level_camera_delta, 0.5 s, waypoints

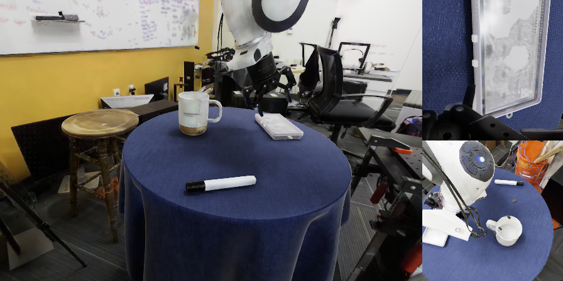R 206 191 609, 48 88 7, 87 -48 12, 88. Camera 269, 2 45 89, 100 -5 0

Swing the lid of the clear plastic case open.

R496513509518502503500
